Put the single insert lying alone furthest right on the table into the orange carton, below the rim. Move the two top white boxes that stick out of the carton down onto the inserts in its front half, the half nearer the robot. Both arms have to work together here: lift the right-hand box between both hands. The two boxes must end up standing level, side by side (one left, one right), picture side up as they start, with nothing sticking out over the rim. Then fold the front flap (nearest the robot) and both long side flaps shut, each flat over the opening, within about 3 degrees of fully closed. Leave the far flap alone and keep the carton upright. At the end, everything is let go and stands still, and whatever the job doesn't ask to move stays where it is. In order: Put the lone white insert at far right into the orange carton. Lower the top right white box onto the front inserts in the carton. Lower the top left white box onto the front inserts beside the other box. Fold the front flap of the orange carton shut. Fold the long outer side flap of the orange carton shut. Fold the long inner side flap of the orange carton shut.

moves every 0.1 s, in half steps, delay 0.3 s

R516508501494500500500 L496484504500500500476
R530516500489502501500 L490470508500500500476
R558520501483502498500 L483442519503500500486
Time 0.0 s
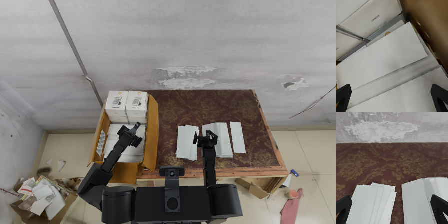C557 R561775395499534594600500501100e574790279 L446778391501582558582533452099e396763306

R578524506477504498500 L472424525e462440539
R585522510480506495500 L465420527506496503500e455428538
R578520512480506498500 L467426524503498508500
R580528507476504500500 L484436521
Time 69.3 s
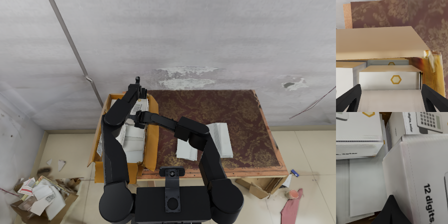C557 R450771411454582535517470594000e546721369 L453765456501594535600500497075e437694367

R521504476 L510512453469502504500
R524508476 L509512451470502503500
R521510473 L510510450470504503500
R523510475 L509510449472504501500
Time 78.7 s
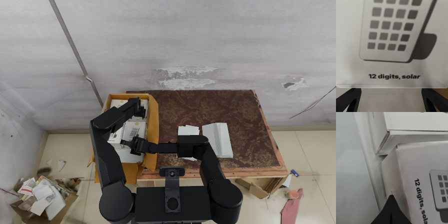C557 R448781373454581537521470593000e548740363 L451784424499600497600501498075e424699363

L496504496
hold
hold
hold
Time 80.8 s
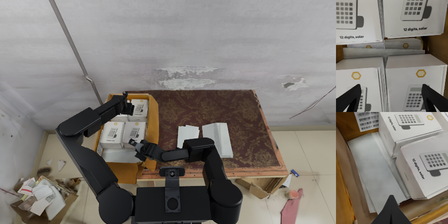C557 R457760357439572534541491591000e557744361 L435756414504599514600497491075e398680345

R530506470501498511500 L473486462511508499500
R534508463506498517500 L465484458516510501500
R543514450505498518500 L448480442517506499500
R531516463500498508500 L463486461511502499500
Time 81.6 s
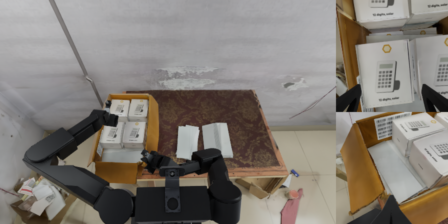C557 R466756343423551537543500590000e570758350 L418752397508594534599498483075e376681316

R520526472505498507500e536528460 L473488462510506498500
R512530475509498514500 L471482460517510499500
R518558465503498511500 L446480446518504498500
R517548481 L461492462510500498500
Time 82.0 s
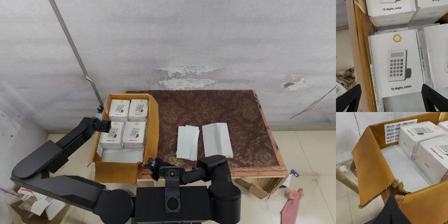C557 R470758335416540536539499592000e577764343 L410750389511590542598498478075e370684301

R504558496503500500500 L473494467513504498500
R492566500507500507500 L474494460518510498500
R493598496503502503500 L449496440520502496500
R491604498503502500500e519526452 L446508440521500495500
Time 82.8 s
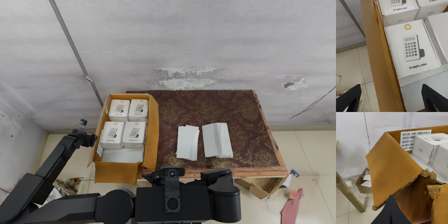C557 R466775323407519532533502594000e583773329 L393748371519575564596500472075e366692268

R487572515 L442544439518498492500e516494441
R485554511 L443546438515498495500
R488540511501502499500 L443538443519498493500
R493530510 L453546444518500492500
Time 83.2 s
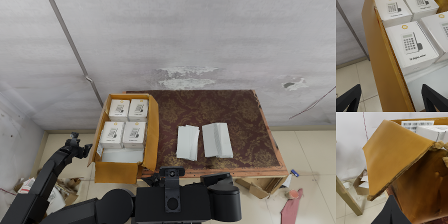C557 R464788325407517534534500594000e582776325 L387752360527561574594499466075e368695253

R498524509 L459558447518498492500
R499514507 L468564449518498492500e498490509
R499508507 L477562454518498492500e491484527
R499508507 L486582453510500495500
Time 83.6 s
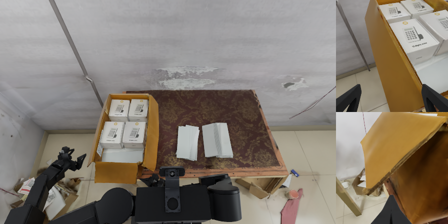C557 R462793325408517534535500594000e580777324 L379759349531546583594500465075e370695246

R499508507 L498586460512502492500
R500504506 L500576470512502492500
L520602475494510497500
L521588489501506499500
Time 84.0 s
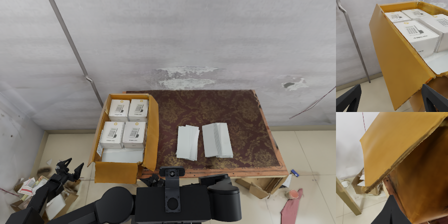C557 R462794326408517534535499594000e580777324 L375766342530523593595501469075e369694254

L522578493500506497500
L521564500
L513554501499502501500
L514546502
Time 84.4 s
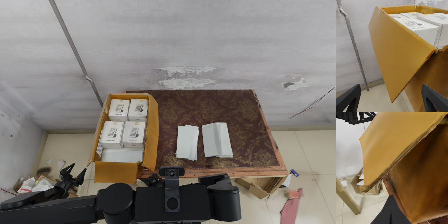C557 R462794326408518534535499594000e580777324 L379781339534519592594499466075e365694279

L517542502499504499500
L511532502
L508530500
L507524501
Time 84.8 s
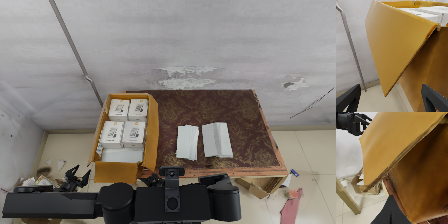C557 R462794326408518534535499594000e580777324 L381788340533517593594499466075e365701290

L507524501e502522504
L510526501500502500500e501524501
L510522501
L510518507
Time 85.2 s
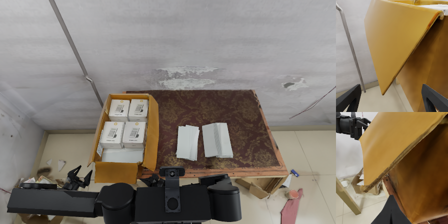C557 R462794326408518534535499594000e580777324 L381791340534517593594499466075e366704293

L510510509
L506506508
L503504506
L503504506
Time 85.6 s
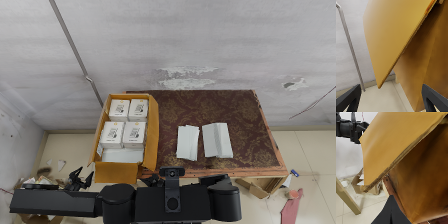C557 R462794326408518534535499594000e580777324 L382795340534518592594499466075e366707293

L503504506
L503504506
L503504506
L504502504
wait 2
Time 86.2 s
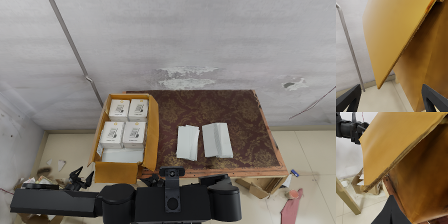C557 R462794326408518534535499594000e580777324 L383795340534518592594499465075e366707293

hold
R492502503 L500500503500502500460
R483504506 L501500501500502500460
R467504513 L500500500501500501460
R456504522 L500500500500500500460
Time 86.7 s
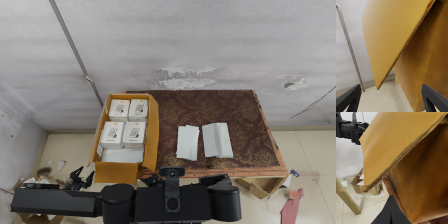C557 R462794326408518534535500594000e579777324 L383795340534518592594499465062e366707294

R455496514 L503500500500500497476
R462486503 L501500501501500499493
R478462480 Le498502487
R487446461 Le498500487
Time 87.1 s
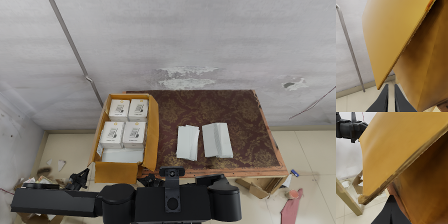C557 R455796326408519533534501594000e574779324 L383795340535517592594500465000e366708294

R494450456e491512481 L494502492
R492438447498494509500e489512479 L494500495
R493426454497498506500 L494500497
R493422464500498508500 L496498499
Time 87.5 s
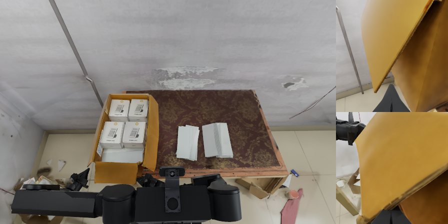C557 R453791324409520536537498593000e569780324 L384796341535516592593499465000e366708293

R493412469500494508500 L497498497
R496414475500492503500 L497498497
R496414480500492506500 L498502493
R497408500502490504500 L500502497
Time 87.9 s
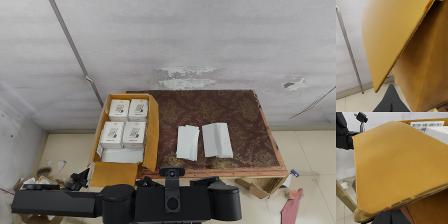C557 R452783319409521537537499593000e568781322 L384795342535516592594499465000e366708293

R499408513503490500500 L502502504
R498408520506492503500e482476543 L503500506
R499410534504492501500e487470547 L508502518
R501418544500490497500 L513504528
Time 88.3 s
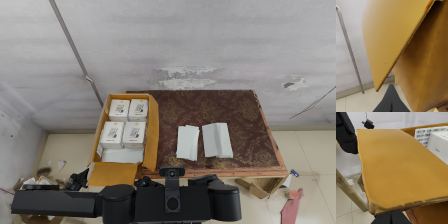C557 R452771317409527531533501594000e564779326 L383795341535516592594499465000e366708293

R501418550507492501500 L513500531
R500426559508496500500 L519502539
R499442558501494493500 L524502548
R496442561506496497500 L522500550506502500500
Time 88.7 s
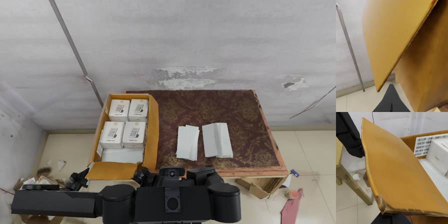C557 R452759324409531526528501596000e562774335 L383796342534518592594500465000e366708293

R495450571507500495500 L515496543
R495472571502500486500 L506492541
R494476575504502487500 L505490539
R493484580503504484500 L493480534504502498500
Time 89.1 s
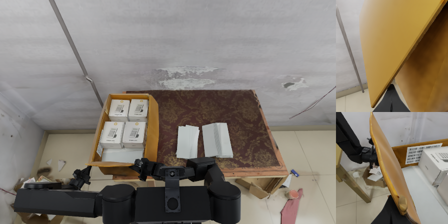C557 R452752332409537520522503597000e561765345 L386797348534519592594500465000e367710294

R493500580500502479500e495458536 L480472528
R491500575502504480500e493462531 L473468527507500501500
R490512577501506482500 L460456523509498505500
R488526570499502477500 L457450521507498504500
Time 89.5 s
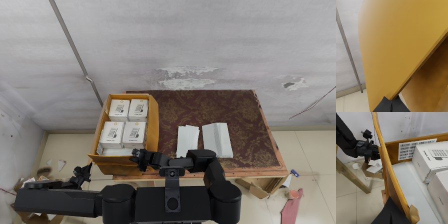C557 R451752343415550517521502598000e561757352 L385797351536520591593497464000e367708294

R493524567500504479500 L460452520509498502500
R495530563502504477500 L463448520509500502500
R493540553500502476500 L468444520
R492532544501502482500 L470446518506498503500
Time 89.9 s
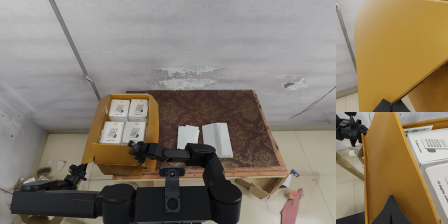C557 R449757355423562517523502597000e559752356 L378791351535519592593498465000e366704291

R497534533501502484500 L474446520507498504500
R501536523501500484500 L484448518507500501500
R499532518501500487500 L488448516507500501500
R499524516502500491500 L494456516506500500500
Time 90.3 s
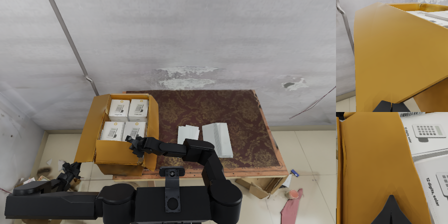C557 R448764361431571516524502597000e557749358 L373784352535520592593499464000e365699287

R498520511503498494500 L501468514507502498500
R499520510504498496500 L506474514507502498500
R500516508 L506478514
R500514506503500494500 L506478514
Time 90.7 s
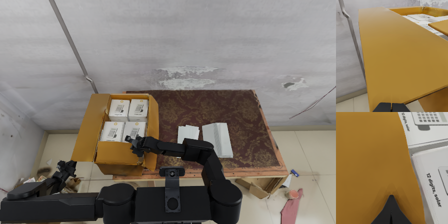C557 R448770363435575515524502597000e556749358 L370778352534520592594500465000e365695284

R502516504 L508482512
R500518503 L511484512
R500518503 L511486512
R501520501 L511486512
